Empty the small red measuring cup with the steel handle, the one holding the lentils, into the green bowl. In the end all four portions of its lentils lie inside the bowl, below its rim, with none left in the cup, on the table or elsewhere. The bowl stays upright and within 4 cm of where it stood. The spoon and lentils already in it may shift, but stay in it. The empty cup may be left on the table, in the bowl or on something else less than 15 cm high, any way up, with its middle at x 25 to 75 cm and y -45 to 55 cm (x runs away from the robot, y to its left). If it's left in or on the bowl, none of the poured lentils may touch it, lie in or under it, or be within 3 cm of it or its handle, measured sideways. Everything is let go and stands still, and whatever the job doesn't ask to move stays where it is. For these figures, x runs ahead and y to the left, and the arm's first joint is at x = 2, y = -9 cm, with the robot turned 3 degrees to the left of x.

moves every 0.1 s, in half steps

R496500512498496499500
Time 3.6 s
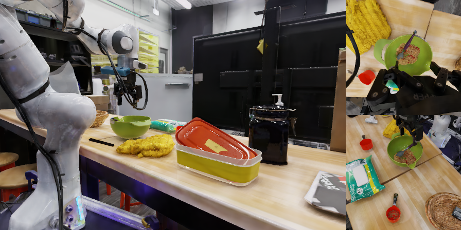C508 R450524492494599508415491552089e406439378

R492500525497494501500
R481498558493484501500
R473494590488474501500
R461494631484462501500
R455496659478454500500
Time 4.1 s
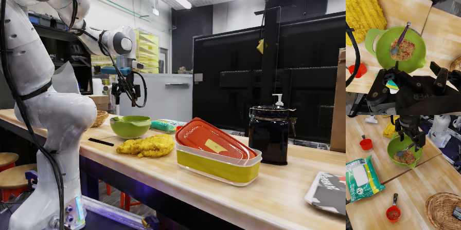C508 R445523503494600505409493541089e410437388

R454500675471446499500
R458502681468442497500
R462504681467440494500
R466504678467438494500
R469504671467436490500
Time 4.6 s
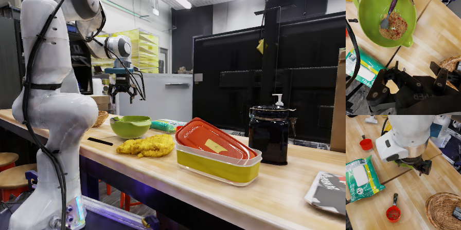C508 R435524531499599488400500507089e419437422

R473504669468434488500
R475506661468430483500
R478508655469428482500
R483514645469424477500
R485518637473420474500
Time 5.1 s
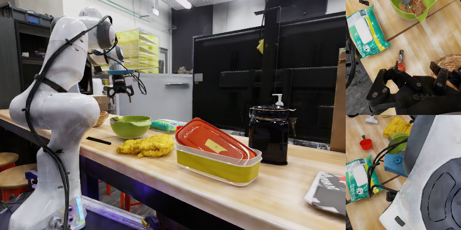C508 R429526557521595475409510460089e420451453

R492524620475418469500
R496526604477414466500
R503522576481422467500
R507518556484430469500
R511508535491446479500
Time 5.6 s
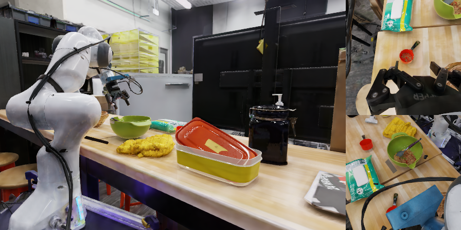C508 R428532572550585482442518421089e413464467

R513504523494460486500
R514500507496476491500
R513496500498486495500
R509492496500490496500
R507490495500492496500
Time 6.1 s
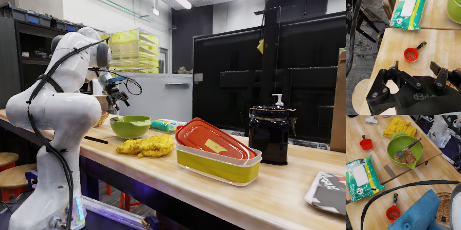C508 R428533575555582487453518414089e412464467

R508490493499494497500
R508490493
R505492494
R506494497
R505498498
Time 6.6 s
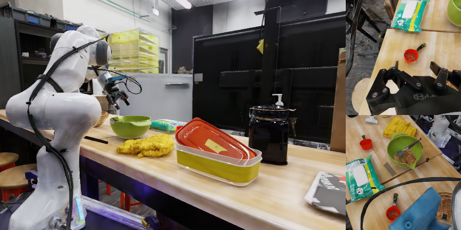C508 R429532574557582488455519413089e412463466

R504502500
R504504502
hold
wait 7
R503508504500504500500
R507516504500508500500
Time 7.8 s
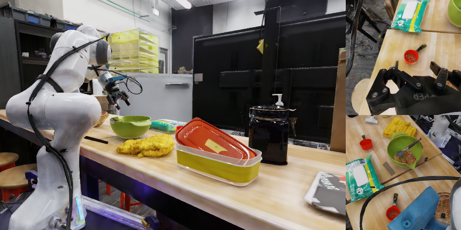C508 R430532574557581488455518413089e413463466

R520538501496520498500
R529558501495530497500
R536578496494538499500
R539590494493540501500
R535586489495534502500
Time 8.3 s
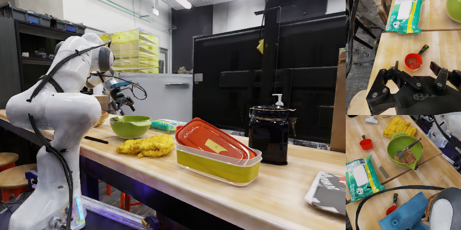C508 R438542573557579478444518419089e414469471

R530576486495526502500
R519554485496518503500
R509538487500514504500
R500522491502510505500
R495516493503508504500
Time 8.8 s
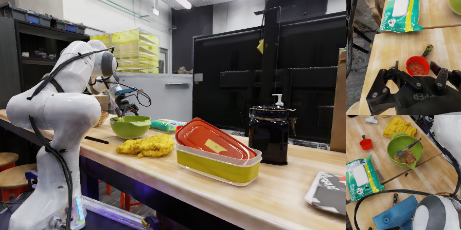C508 R443551571555579472438516423089e416473474

R492514494503506504500
R490512493501506503500
R490512493501506503500
R490510493501506503500
R490510493501506503500
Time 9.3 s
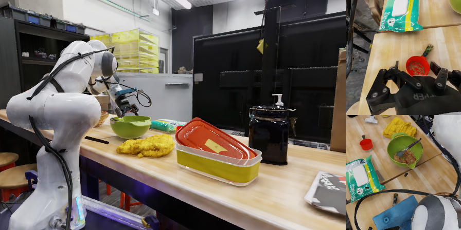C508 R443551571555579472438516423089e416473474

R492508494501506503500
R494506495
R497502496
hold
hold
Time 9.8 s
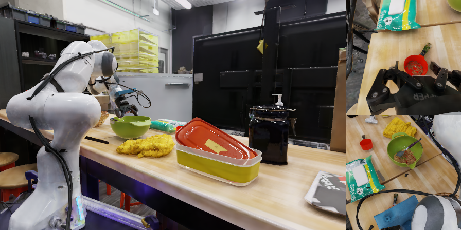C508 R442552570553579471436516425089e416473474

hold
R502500501500500500460
R500498500500500500460
R500498500500500500460
R500498500500500500460
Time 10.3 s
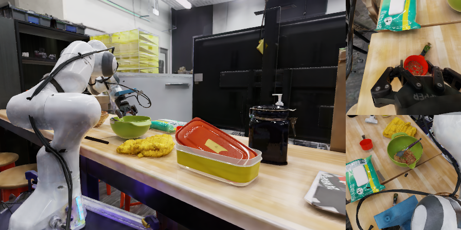C508 R442552570553579471436516425064e416473474

R500498500500500500460
R500500500500500500460
R500494500500500500460
R500490500500500500460
R500468500
R500448500
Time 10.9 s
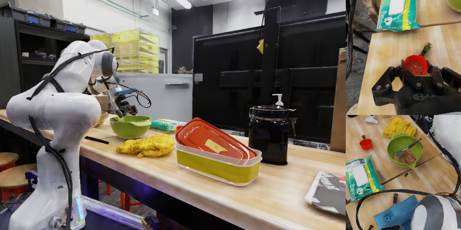C508 R442552571553580471436516425061e416473474

R500420500
R499402497
R497410496
R495426497
R493454496
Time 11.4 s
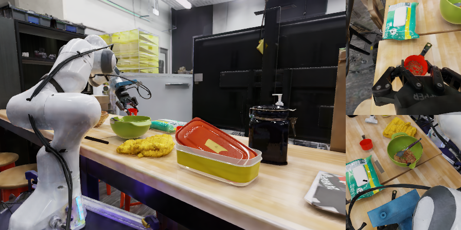C508 R443539571553580472435517426061e416471472

R495474497
R495488497
R495490497
R496490498
R496490498
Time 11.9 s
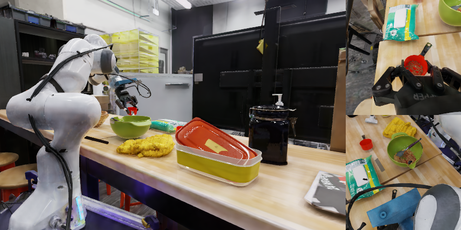C508 R442537570553580472435517426061e415471472

R496492500
R497494501
hold
hold
R503504504
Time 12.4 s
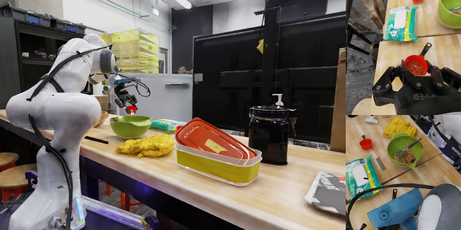C508 R442536570553580471436516425061e415471472

R503504504
R501504503
hold
hold
hold
